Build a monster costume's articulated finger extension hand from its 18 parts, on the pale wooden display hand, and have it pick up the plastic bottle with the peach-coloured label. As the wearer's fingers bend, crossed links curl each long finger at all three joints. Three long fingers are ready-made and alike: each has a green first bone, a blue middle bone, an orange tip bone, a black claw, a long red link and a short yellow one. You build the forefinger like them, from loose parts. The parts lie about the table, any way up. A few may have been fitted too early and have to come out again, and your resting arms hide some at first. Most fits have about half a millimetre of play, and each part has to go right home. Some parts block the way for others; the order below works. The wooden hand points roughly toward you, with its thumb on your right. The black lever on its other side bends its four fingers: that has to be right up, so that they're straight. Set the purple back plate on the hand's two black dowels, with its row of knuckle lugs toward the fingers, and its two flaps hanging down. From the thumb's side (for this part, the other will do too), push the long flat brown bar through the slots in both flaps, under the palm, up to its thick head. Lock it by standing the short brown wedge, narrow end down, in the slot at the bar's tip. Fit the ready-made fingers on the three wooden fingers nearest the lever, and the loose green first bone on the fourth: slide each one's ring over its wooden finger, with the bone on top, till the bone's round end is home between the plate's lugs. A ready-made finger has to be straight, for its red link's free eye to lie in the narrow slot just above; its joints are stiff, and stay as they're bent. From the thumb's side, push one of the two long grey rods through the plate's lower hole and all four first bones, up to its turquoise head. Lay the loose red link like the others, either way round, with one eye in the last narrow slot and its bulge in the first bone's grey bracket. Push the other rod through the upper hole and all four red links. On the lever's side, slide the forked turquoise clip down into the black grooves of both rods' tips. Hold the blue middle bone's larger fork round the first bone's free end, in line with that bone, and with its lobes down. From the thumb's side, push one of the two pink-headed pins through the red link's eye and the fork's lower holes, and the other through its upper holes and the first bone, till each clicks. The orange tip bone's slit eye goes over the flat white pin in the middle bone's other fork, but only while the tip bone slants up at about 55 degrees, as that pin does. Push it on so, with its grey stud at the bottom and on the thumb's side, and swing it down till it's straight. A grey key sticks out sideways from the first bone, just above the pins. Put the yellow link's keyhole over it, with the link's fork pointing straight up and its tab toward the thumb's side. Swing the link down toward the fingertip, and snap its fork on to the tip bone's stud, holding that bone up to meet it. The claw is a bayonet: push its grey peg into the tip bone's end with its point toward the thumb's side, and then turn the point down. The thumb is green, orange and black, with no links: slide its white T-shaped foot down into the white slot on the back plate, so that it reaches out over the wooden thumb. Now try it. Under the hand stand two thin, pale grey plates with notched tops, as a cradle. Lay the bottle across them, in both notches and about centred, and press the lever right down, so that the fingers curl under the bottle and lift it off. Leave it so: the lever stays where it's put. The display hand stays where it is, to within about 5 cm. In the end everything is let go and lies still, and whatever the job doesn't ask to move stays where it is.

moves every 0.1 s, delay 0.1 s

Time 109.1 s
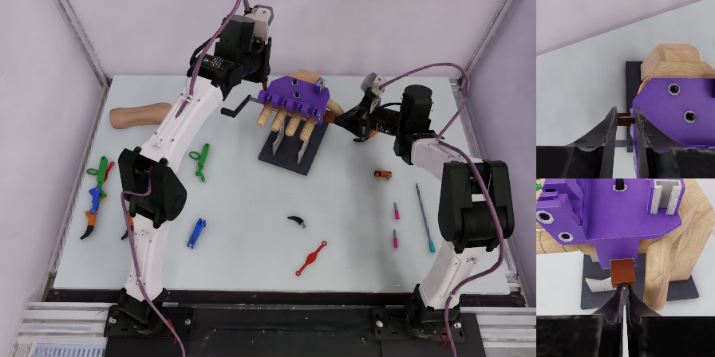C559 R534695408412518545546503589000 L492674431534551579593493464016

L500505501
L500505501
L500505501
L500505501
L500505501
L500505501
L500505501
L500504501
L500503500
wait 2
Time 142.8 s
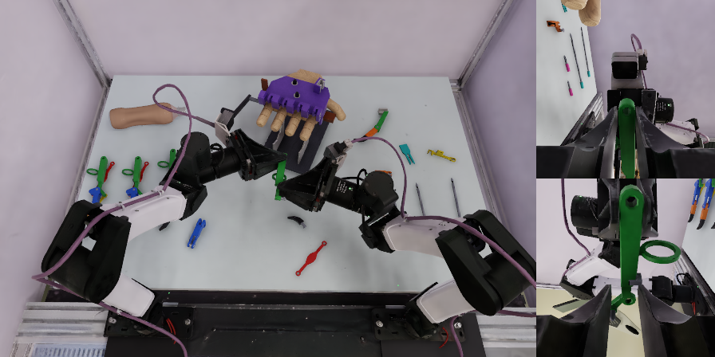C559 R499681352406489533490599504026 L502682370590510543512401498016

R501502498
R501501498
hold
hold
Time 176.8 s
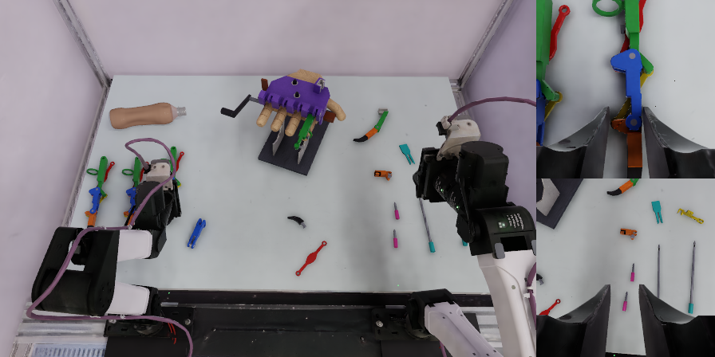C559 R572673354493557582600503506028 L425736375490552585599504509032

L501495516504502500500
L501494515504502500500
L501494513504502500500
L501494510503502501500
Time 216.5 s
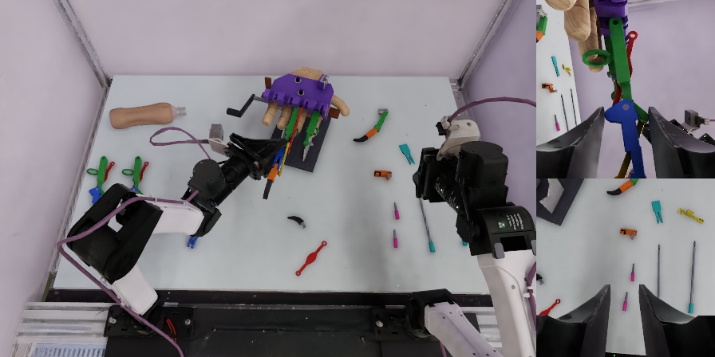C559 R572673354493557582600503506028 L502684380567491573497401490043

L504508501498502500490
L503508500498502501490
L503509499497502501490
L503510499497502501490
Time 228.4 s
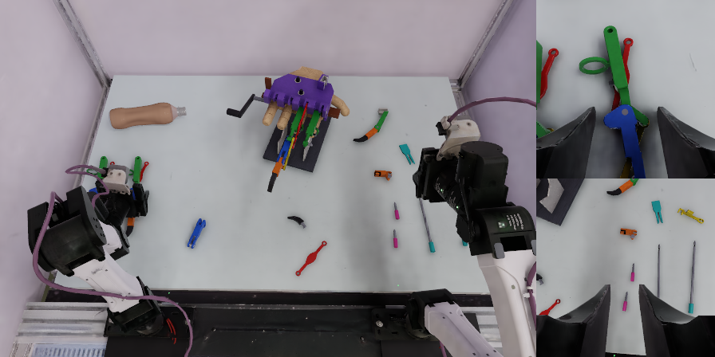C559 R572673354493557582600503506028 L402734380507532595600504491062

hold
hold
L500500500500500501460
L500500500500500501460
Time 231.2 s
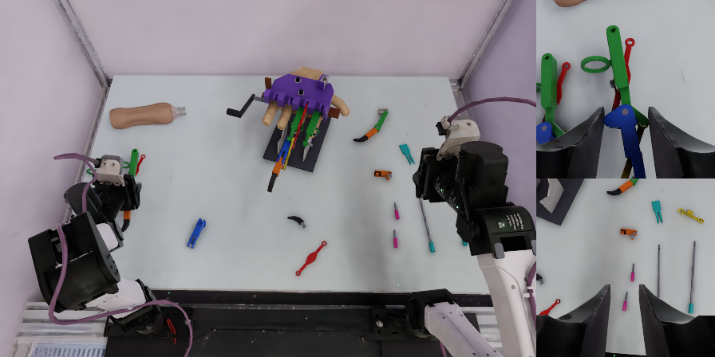C559 R572673354493557582600503506028 L402724380507532594600503491043

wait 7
L514496502501500496490
L528492505501501491490
L550486505502502484490
L563484502502501477490
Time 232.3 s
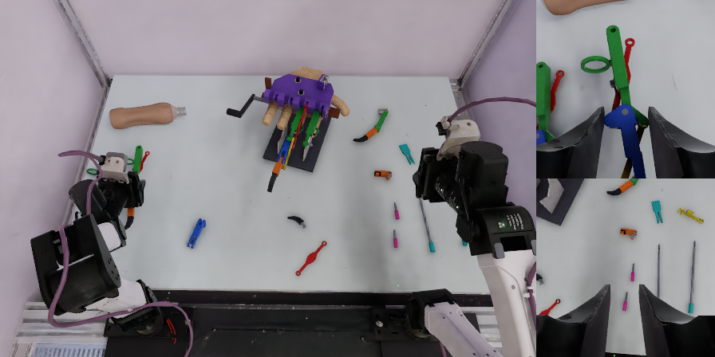C559 R572673354493557582600503506028 L407722382510530595599502489043

L570485495500500471490
L572488489498499468490
L568486484497498465490
L566485481497498464490
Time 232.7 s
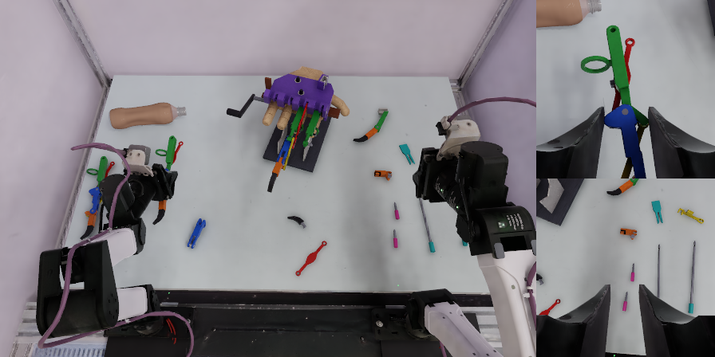C559 R572673354493557582600503506028 L431714382524524594596481481043

L562484476495499462490
L560483473494500460490
L557478470493501457490
L556475469491503455490
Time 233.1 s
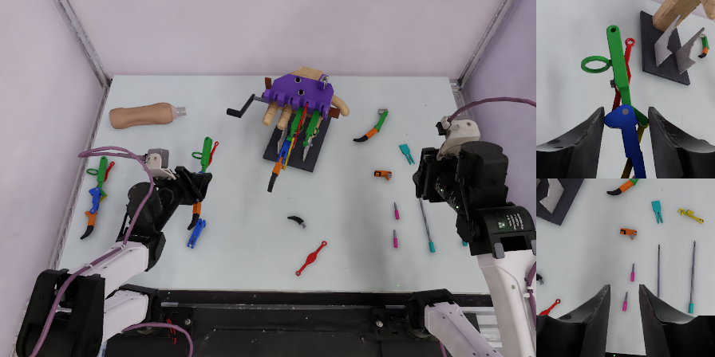C559 R572673354493557582600503506028 L455706374537516592583451475043

L553469472489505453490
L550463477487506451490
L546456492485508450490
L544447506484510450490
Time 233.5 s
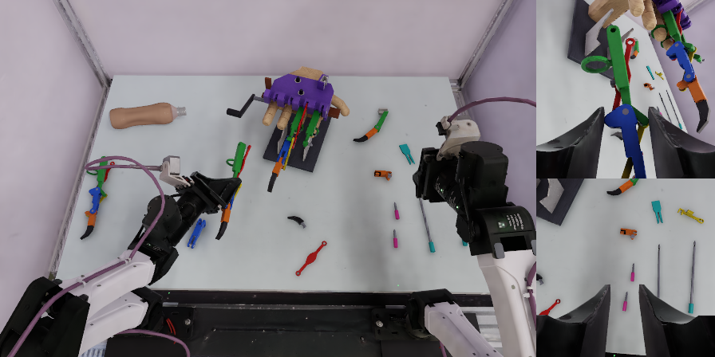C559 R572673354493557582600503506028 L474697364551507586554420474043

L541443528485511453490
L540443539487513455490
L532466538490512464490
L525488533493511473490
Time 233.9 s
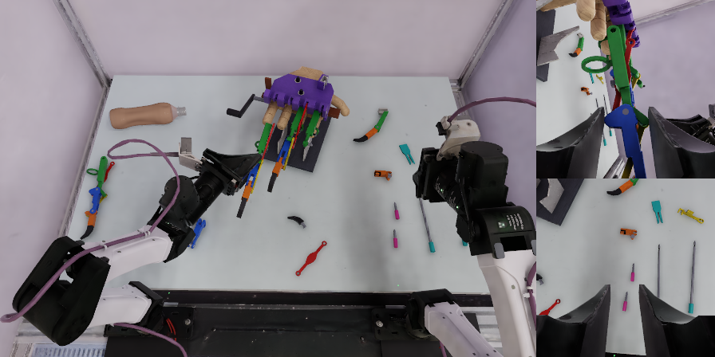C559 R572673354493557582600503506028 L488683372559497581516402485043

L512505524496507482490
L506510519500505488490
L502501510503503491490
L499496505503502494490
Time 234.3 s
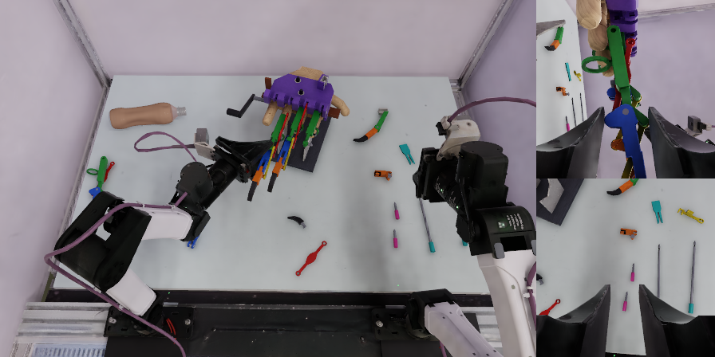C559 R572673354493557582600503506028 L494686381563494577500400492043

L497495502502501496490
L497495501502501497490
L496496502501500497490
L496497502501500497490
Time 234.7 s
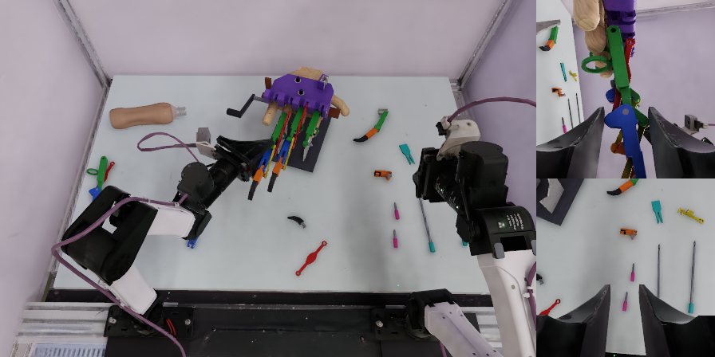C559 R572673354493557582600503506028 L494686381564491576498400491043

L497498502
L498500502
L500503501
L500503501
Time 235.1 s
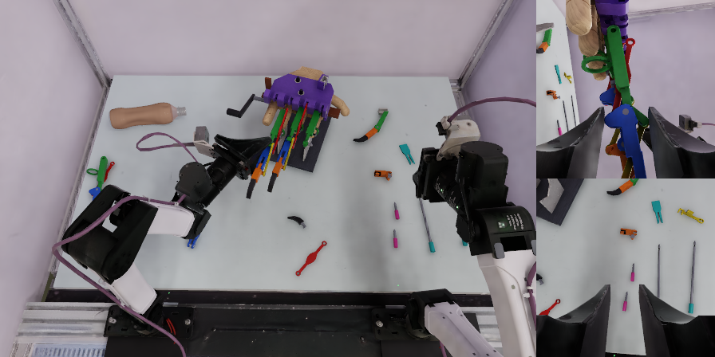C559 R572673354493557582600503506028 L493685381564489576495401490043

L500502500
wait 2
L501502503
L502503505
L502503505
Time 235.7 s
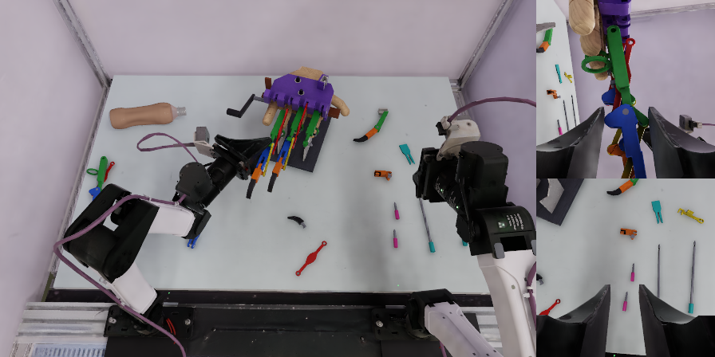C559 R572673354493557582600503506028 L493685382564489576495401490043

L502502506
L502499506
L501498505
L501498503
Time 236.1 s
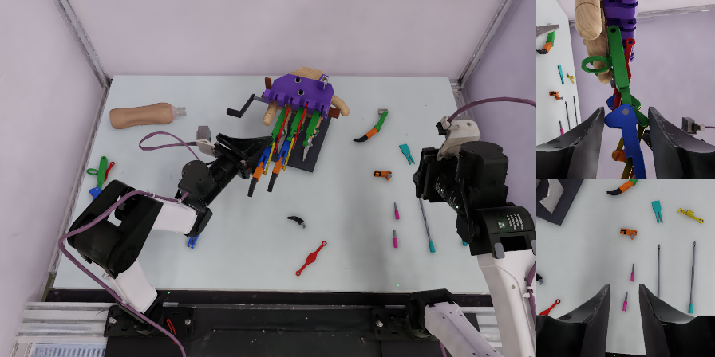C559 R572673354493557582600503506028 L494686383564490576495401491043

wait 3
L500498498
L499497496
L500497499
L501498501
L501498501
L501498501
hold
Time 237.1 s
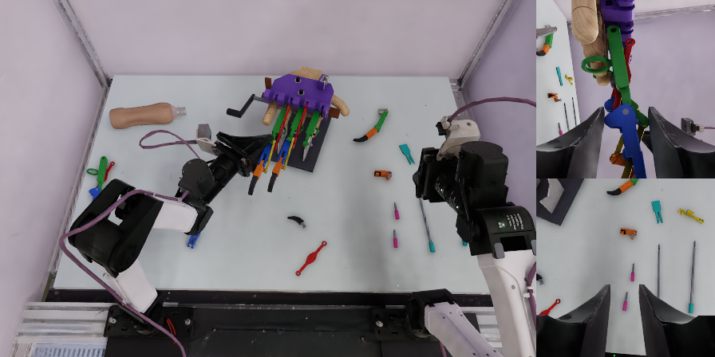C559 R572673354493557582600503506028 L494686384564489576495401490043

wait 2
L501500501
L501500503
L502501504
L502503505
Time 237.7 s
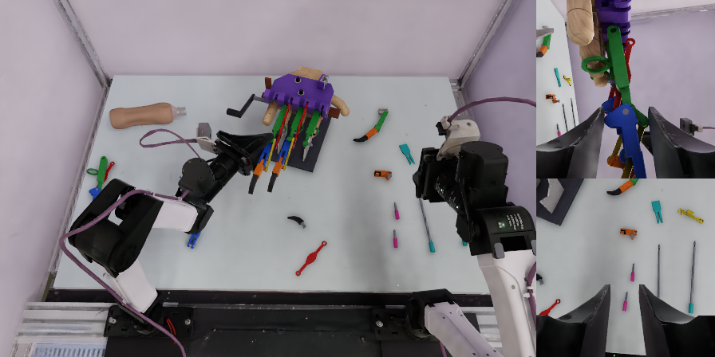C559 R572673354493557582600503506028 L494684384564488576494401489043

L502506505
L502507506
L500500500500500500490
hold
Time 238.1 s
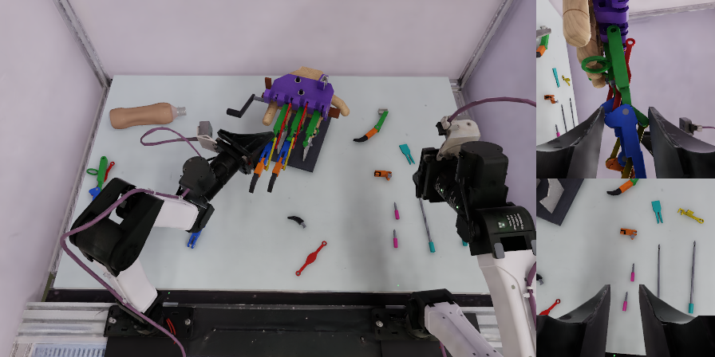C559 R572673354493557582600503506028 L495684385564487576494401489043

L499500499
hold
L498501497
L497501494
L497501493
L497503491
L496506490
L495507489
L496504490
L497501492
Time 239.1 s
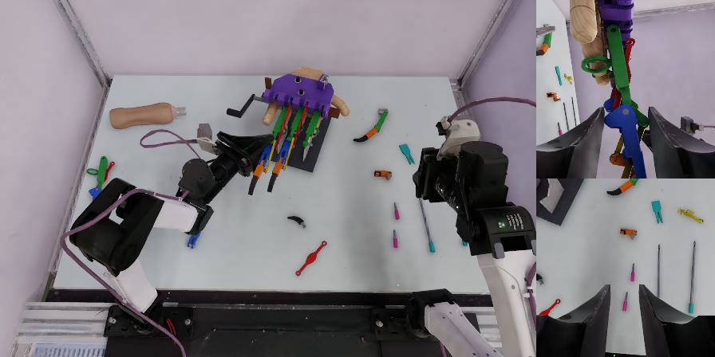C559 R572673354493557582600503506028 L494686384564488576495401489043

L498500493
L498500493
L498501493
L498500494
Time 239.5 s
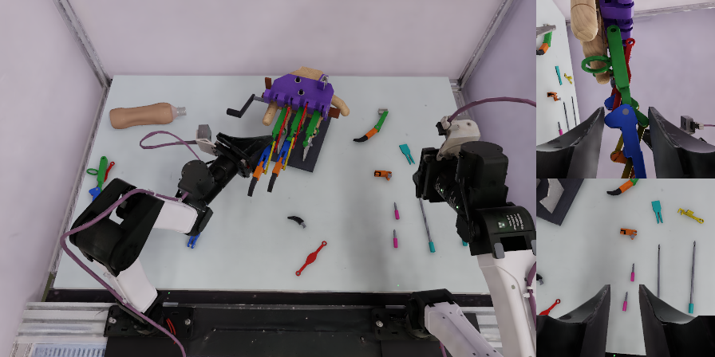C559 R572673354493557582600503506028 L494686383564488576495401489043

L498497496
L499495498
L499495499
L500498500
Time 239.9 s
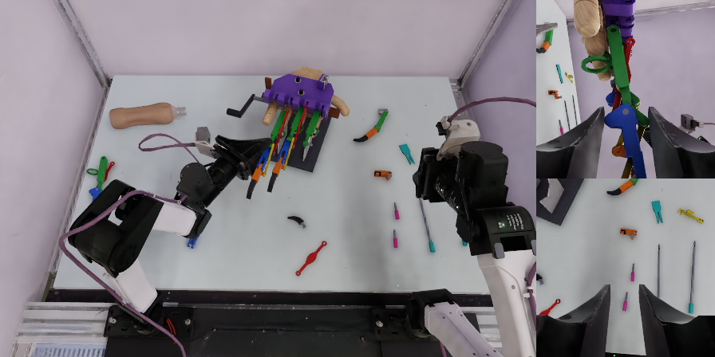C559 R572673354493557582600503506028 L493686382564488576494401489043

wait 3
L502502502499500501490
L503503503498501502490
L503503505
L504503508
L504501507
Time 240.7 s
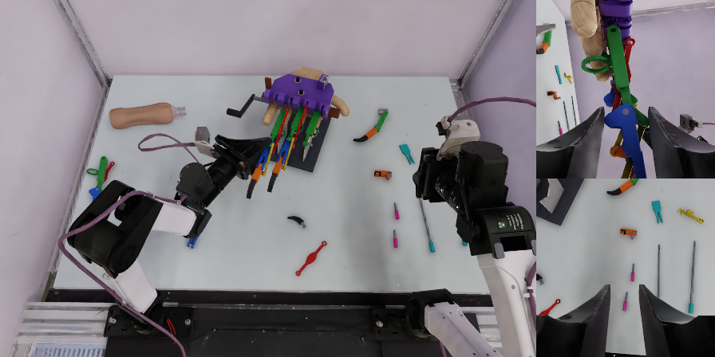C559 R572673354493557582600503506028 L493686382564488576494401489043

L503500507
L503501507
L503502506
L503501506
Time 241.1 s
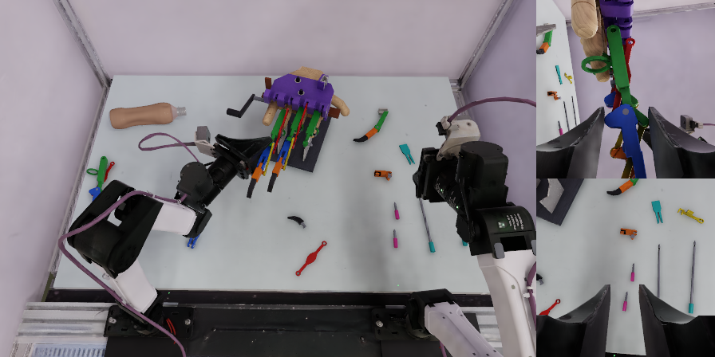C559 R572673354493557582600503506028 L493686382564488576494401489043

L503501506
L502502505
L503504503
L502506501
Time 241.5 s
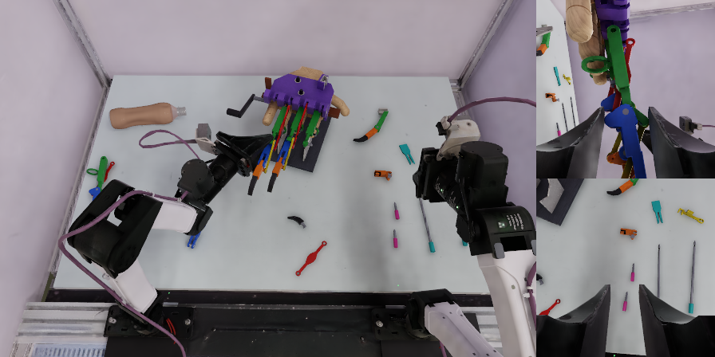C559 R572673354493557582600503506028 L494685383564488576494401489043

L501505501
L501504501
L500504501
L500502501
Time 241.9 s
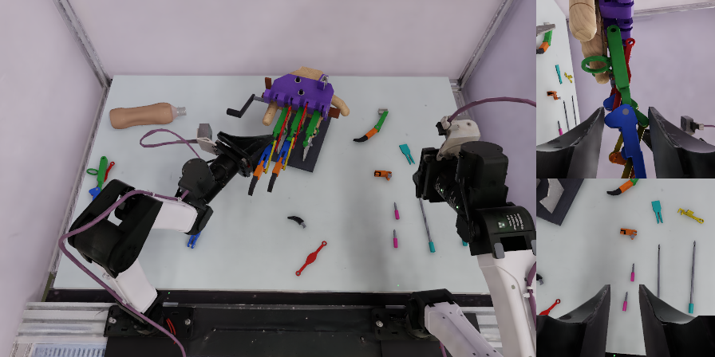C559 R572673354493557582600503506028 L495686383565489575495401490043

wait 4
L497498498
L495496497
L494496496
L495496499
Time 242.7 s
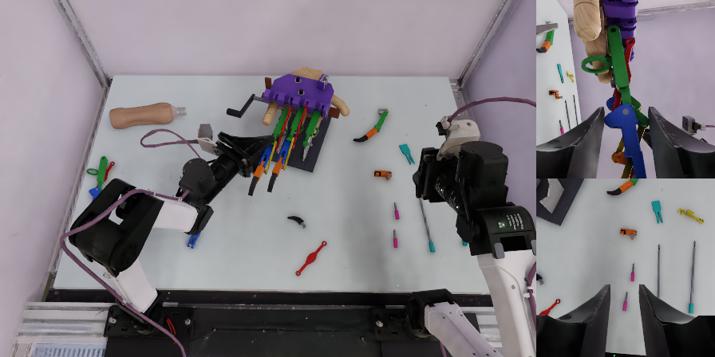C559 R572673354493557582600503506028 L495686384565490575495401491043

L497496501
L498496500
L498496500
L498495500
L498495500
L498495500
L498495500
L498495500
L499495499
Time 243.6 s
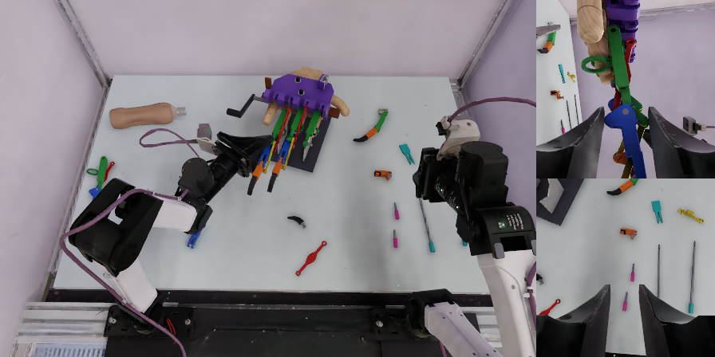C559 R572673354493557582600503506028 L494687384565491575496400491043

L499495499
L499495499
L499495499
L500497499
hold
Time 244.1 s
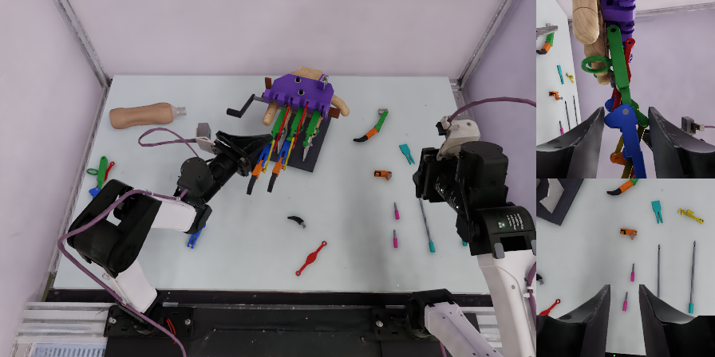C559 R572673354493557582600503506028 L494686384565490575495401490043

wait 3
L500502498
L500503495
L501503497
L502503500
L502503500
L502503500
L502503500
L502503500
L501503500
L501503500
L500503501
L500503501
L500503500
hold
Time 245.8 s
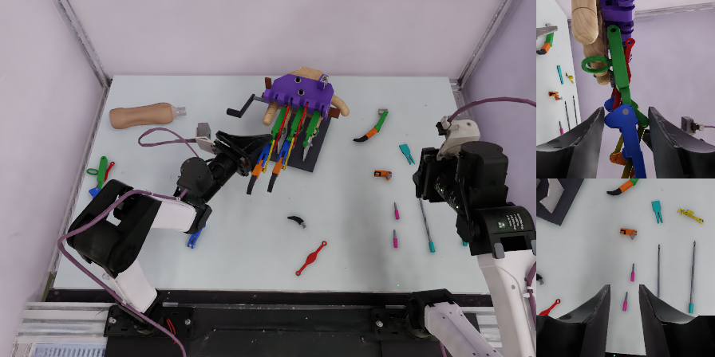C559 R572673354493557582600503506028 L494686384565490575495401491043

hold
hold
hold
hold
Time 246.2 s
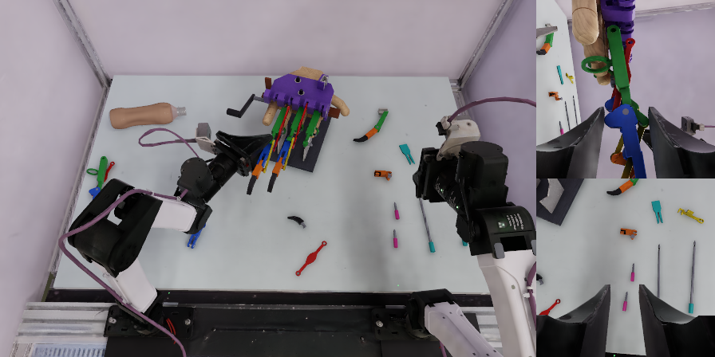C559 R572673354493557582600503506028 L494686384565489575495401490043

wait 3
L501501502
L502501503
L503501505
L503500506
